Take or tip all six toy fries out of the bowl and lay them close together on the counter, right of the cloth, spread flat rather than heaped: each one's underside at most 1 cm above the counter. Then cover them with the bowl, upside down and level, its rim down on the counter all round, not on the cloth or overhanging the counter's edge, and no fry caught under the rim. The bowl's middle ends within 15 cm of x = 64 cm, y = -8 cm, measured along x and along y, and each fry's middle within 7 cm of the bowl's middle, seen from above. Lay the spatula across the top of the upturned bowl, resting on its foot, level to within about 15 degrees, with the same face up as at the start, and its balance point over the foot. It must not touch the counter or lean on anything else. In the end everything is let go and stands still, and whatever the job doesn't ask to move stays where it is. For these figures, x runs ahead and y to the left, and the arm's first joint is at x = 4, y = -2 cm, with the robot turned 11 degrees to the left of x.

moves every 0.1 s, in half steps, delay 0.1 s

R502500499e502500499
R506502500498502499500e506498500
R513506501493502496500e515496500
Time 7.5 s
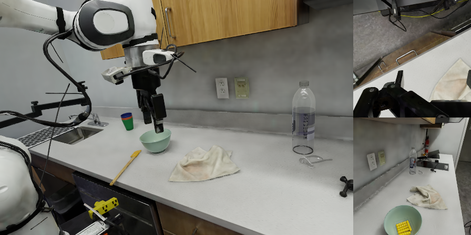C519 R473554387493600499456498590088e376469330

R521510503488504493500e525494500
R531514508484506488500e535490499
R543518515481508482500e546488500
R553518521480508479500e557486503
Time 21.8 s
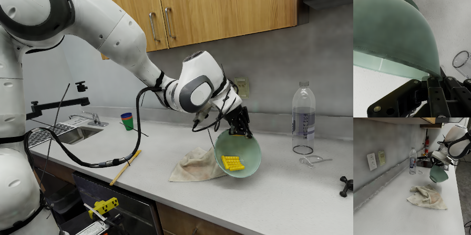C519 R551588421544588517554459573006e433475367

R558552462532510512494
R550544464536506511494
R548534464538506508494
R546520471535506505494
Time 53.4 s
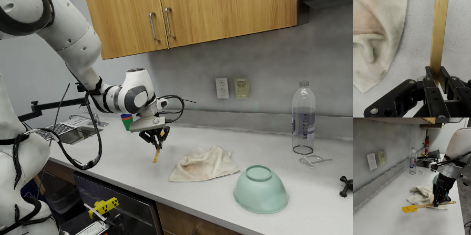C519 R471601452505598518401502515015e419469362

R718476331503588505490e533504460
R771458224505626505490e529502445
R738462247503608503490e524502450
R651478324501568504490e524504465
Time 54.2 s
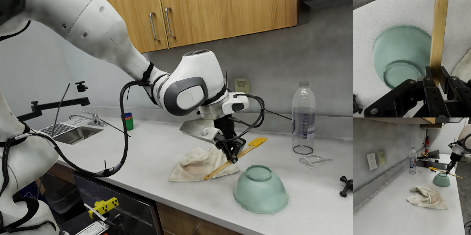C519 R530593392520597511446501584015e424468350

R511502478502514506490
R498504507502508506490
R496504509502506506490
R496504509500504506490
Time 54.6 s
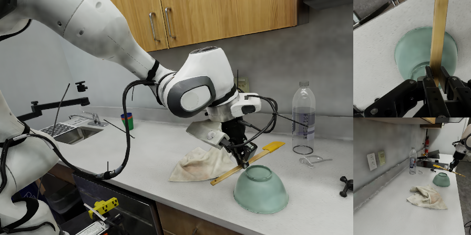C519 R533592385521597510453501588015e424468348

R500504506
R501504504
R504504499
R505506497
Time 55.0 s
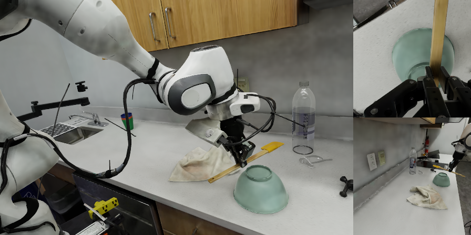C519 R532591387519598510455500589015e424469349

R505506497
R506506498
R504506499
hold
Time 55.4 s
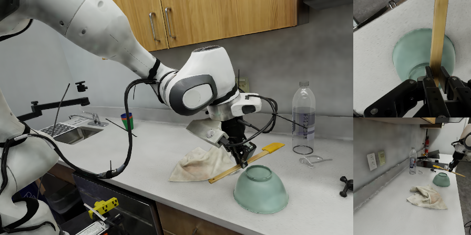C519 R532592386519598510455500589015e425469348

hold
hold
hold
hold
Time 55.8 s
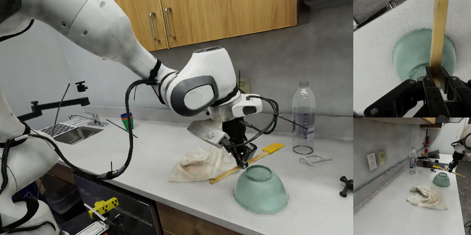C519 R533592386518598510454500589015e426469348

R499512498
R498526494
R497538495
R497544495
R499540498
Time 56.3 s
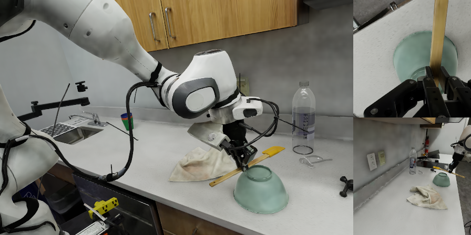C519 R532595385518598509454500589015e428470347

R498536499
R498528501
R498524501
R499520502
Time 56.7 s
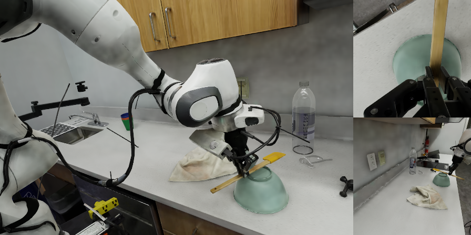C519 R533600385517598509454500589015e431471346

R496518501
R496514501
R496510501
R498506501503502495519
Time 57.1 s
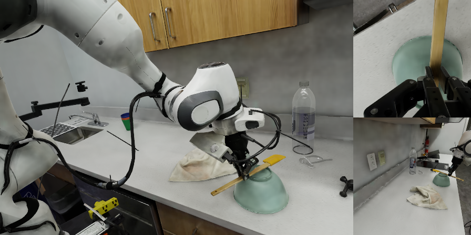C519 R533602385517598509454500589015e433472345

R498504501503502495519
R496502501503500495519
R496504501501500496512
R494504500
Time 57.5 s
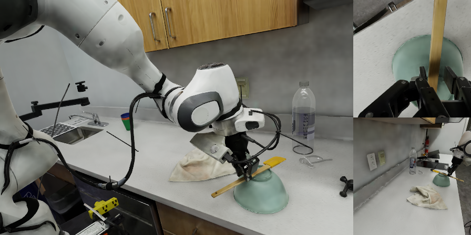C519 R533602385518598510455499589033e433472345

R496502499
R498500499
R499496498
R499496498
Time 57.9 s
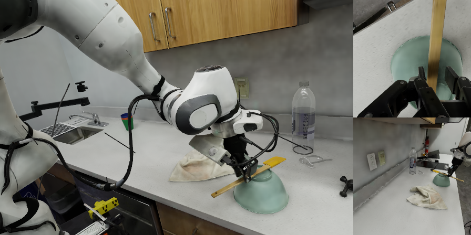C519 R532603385519598510455499589034e433472345

R499496498
R499496498
R499496498
R498480499500500500507
R498466499500500500507
R496442499500500500522
R492422500501500502515
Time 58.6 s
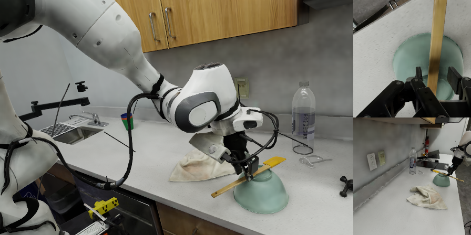C519 R533600385521597510455500589042e431471346

R487390499499498504540
R487366497500496506535
R489392497500496506531
R490432501500494506526
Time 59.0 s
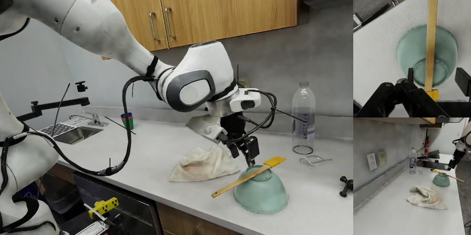C519 R533586385522597509457501590066e422468350

R490474503502494506517
R491498505504494507508
R493508504505494509500
R493508504505494509500
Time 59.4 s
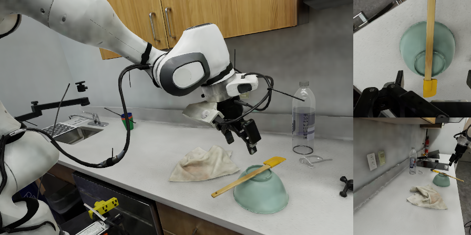C519 R533579385522597508457503590088e415466352

R497506505504496507500
R502502508503496503500
R506500507
R506498507
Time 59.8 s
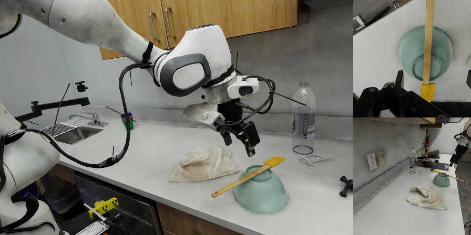C519 R532580384519598509455501589088e416466352

R505498505
hold
hold
hold
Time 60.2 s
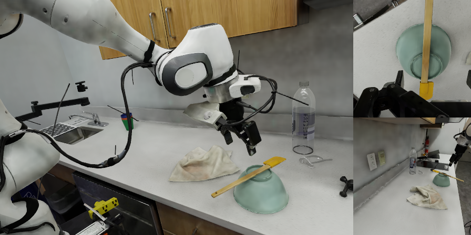C519 R532580385519598510454500589088e417467352

hold
hold
hold
hold
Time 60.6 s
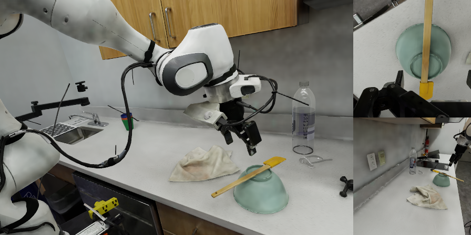C519 R532580385519598510454500589088e417467352

hold
hold
hold
hold
